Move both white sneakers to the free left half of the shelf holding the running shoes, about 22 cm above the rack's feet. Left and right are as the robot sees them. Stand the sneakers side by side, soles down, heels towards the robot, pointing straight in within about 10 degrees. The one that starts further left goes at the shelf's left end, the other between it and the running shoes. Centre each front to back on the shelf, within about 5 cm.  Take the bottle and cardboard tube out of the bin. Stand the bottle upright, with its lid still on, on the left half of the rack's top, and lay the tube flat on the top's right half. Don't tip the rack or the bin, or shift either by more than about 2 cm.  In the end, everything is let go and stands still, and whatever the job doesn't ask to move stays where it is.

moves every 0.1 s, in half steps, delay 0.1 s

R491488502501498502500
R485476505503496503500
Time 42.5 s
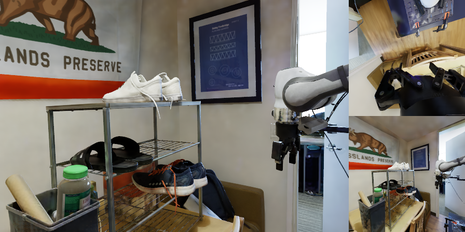C504 R594565448502599510420508441088e654487337

R461442510509492508494
R441410517513488512494
R418376521519484516489
R403356523521480519494
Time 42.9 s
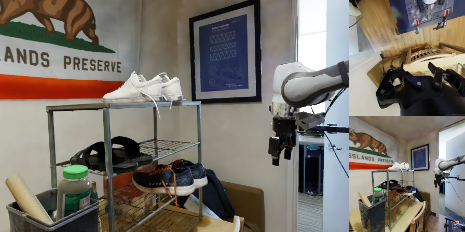C504 R589559449499599515422508438082e655487338

R396348524521478519489
R395346525520478520494
R392350528520478520490
R388354533520476520495
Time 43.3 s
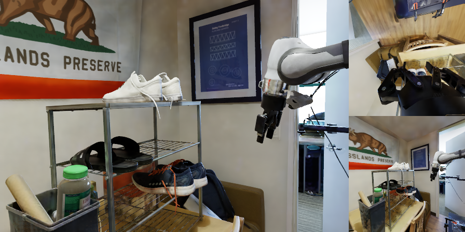C504 R575537452487596526427509432069e656487340

R381360537520476517490
R378362539520476517494
R371364540520478517490
R368366543520478517495
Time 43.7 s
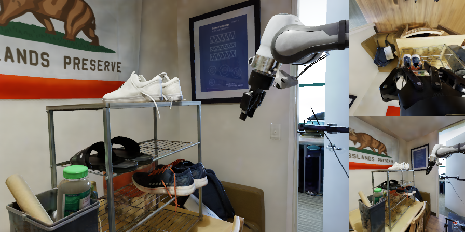C504 R559516456474590535434510426058e654484345

R365368543520478517491
R362372545519478516500
R358376546520478514492
R353378547520478514500
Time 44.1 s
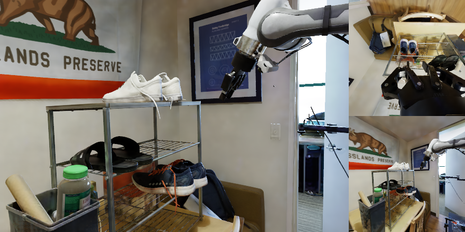C504 R540498460462583542440513421048e647480353

R346384548520478514492
R342390549519478516500
R336398552519478516494
R330406554519480516500
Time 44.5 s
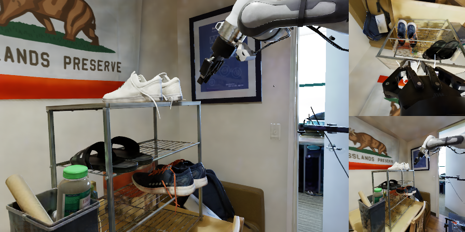C504 R520482466452575546447517417041e635477362

R330418554517482514500
R330430554519482513500
R347444550515484511500
R365456545512488508500
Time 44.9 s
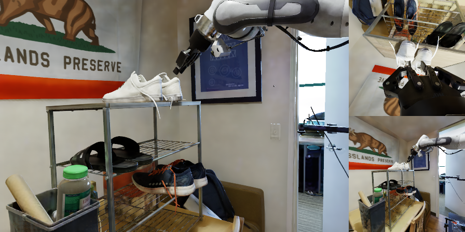C504 R497473471443567547453520414038e621477372

R398464535509490508500
R424470526508492506500
R453474516505494503500
R474476509503494503500
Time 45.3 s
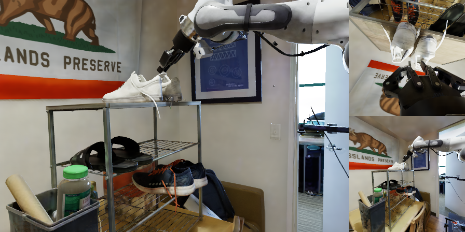C504 R483470476440564548455522414038e609479379

R484478506
R490482504
R493486504
R494490502
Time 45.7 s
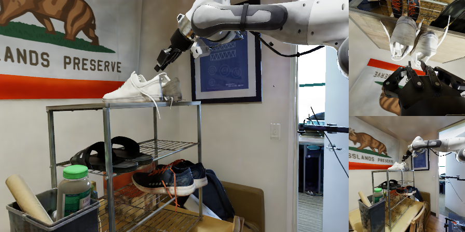C504 R481469477438563548455523413038e607479380

R495494504
R498498504
R503500503
R504500502
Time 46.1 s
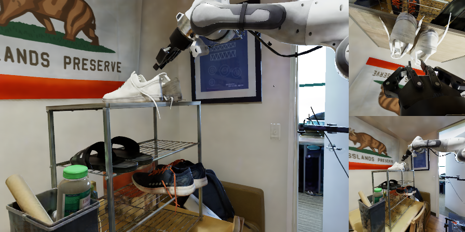C504 R480467477437562547457523413038e606480381

hold
hold
hold
hold
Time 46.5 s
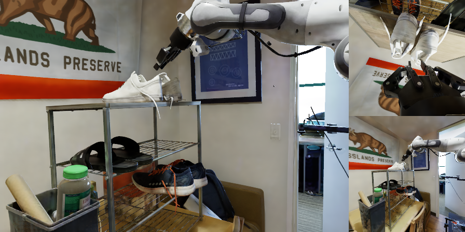C504 R480467477438563547457523413038e606480381

hold
R487510506500502500500
R474518512
R453538525500504500500
R437552534501506502500
R432562538503508503500
R435564538504508505500
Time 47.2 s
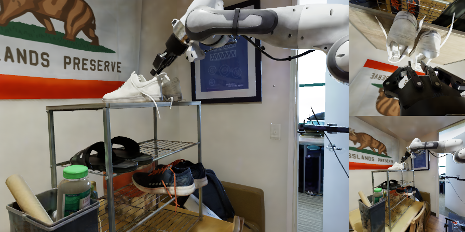C504 R475474479439564546457522412038e602481383

R448554532504506505500
R460542524507506505500
R472526516505506506500
R478520511505506506500
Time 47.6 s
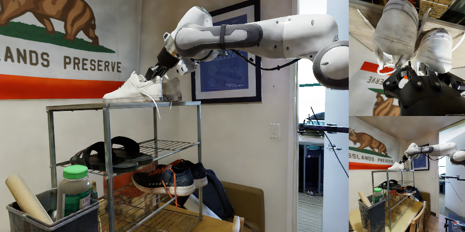C504 R468484484439565546457522413038e597484386

R487510506504506505500
R491504502505506503500
R491504502505506503500
R491504502505506503500
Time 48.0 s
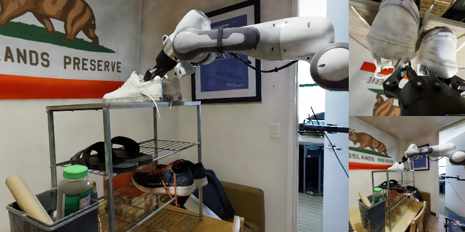C504 R467485485439564547457522413038e596485387

R493504501504504505462
R493504501504504505462
R493506501503504503465
R496508498501502502474
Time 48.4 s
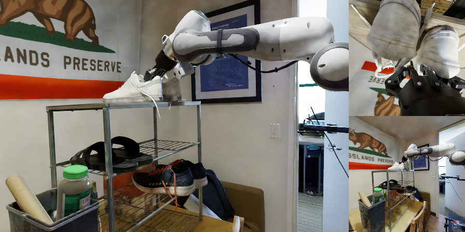C504 R466485485439563548455523414021e596485387

R499504496500502500484
R503500497500500500490
R503500497500500500491
R503500497500500500491
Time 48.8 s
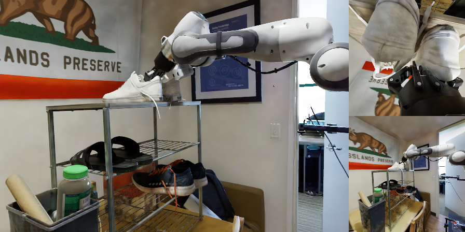C504 R465486485439562549454523414009e596485387

hold
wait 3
R506486495
R508470493
R512440490
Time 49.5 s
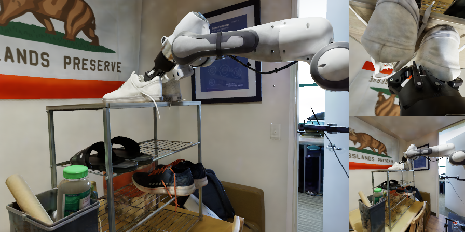C504 R465486485439562549454523414009e596485387

R518412484
R519404486
R518406490
R510426496
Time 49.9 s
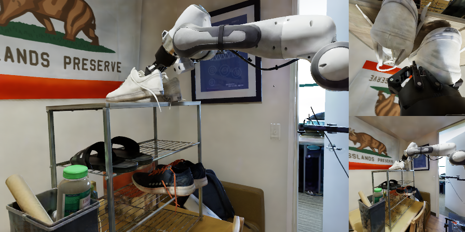C504 R467480483440563549455523414009e596484387

R504448499
R500462503
R498466504
R498466504
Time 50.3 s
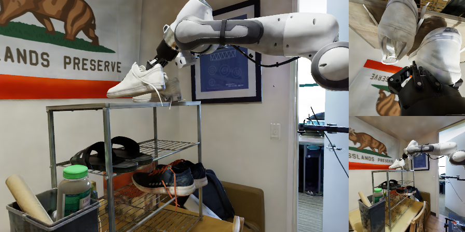C504 R468476482440563549455523414008e596484387

R498466504
R497464505
R498462504
R498464504
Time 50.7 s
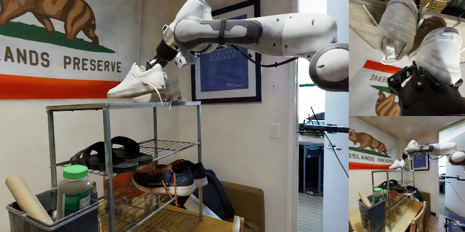C504 R468476482440564548455523414008e595485387

R503470503
R503482503
R501492502
hold
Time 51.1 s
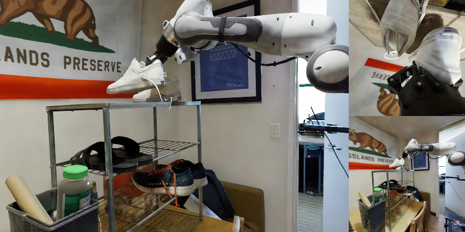C504 R468472483439562549454523414008e594486388

hold
R500504500
hold
hold
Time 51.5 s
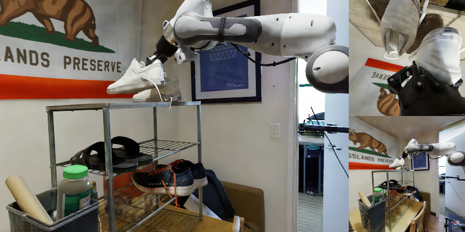C504 R468472483440562549454523414008e594486388

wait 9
R512498487
R522496476
R551494443501498502492
R577492412503496503492
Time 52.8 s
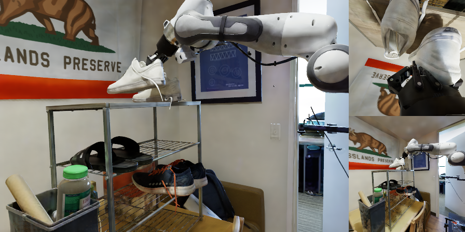C504 R469472482439562549454522414008e596485387

R607492379501496504492
R630498353501496504492
R645506343
R652518339501498502492
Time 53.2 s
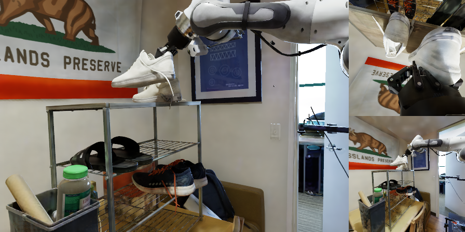C504 R480467468436561547457521412009e611479376

R653528344
R651536348500500503492
R649544355
R648552359498502501492
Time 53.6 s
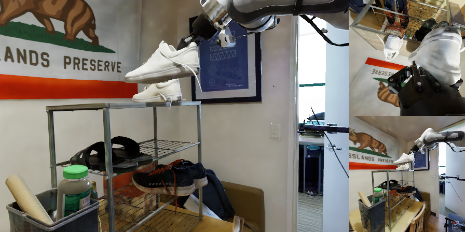C504 R500466445434561544459521411009e635478360

R644570367495504497492
R642586374492504491492
R622610400488504486492
R602626422487504482492
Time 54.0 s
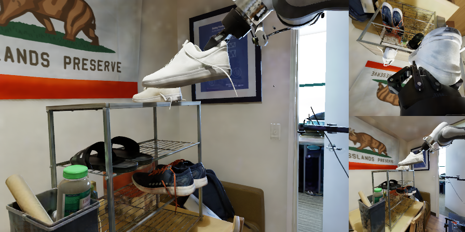C504 R518473425435563542461519410009e656485348

R572654443485506479492
R549674453482506476492
R517688462482506476492
R496690464480506477492
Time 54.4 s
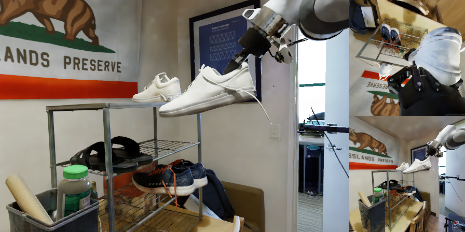C504 R529494415443573538463518409009e666491342

R470686471483504480492
R451678477486504483492
R430670486487504488492
R417666493489504491492
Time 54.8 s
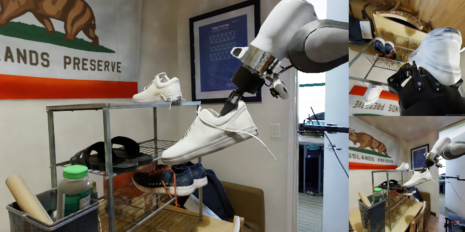C504 R526523410454583532464516408009e664490343

R408658500493504498492
R403652507497504503492
R401640520502506511492
R400632534507506518492
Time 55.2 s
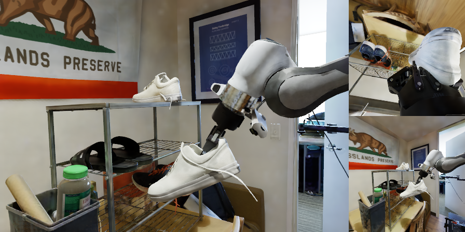C504 R513547409455585529465513407009e651483348

R399618548514506522492
R398608554517504525492
R408586550514504525492
R421566540511502522492
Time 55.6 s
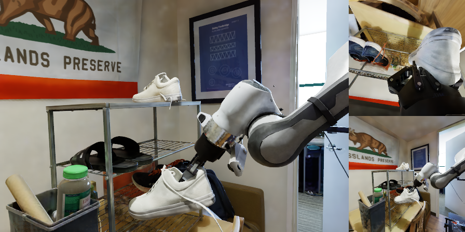C504 R498565416447577536462516409009e632478352

R444538524506500516492
R449518520505500515492
R450506519506500516492
R446506523507500518492
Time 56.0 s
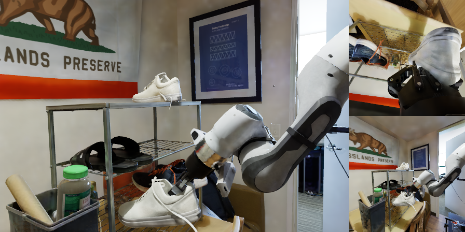C504 R490574421442572539460517410008e615478355

R446510526507500518492
R438514532507500518492
R433514539510502518492
R420516548513504521492
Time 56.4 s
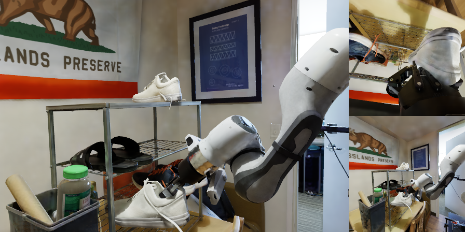C504 R483576424437566540460516410008e603481354

R408518556514504522492
R398522556515504521492
R389526559514504519492
R388522557512504516492
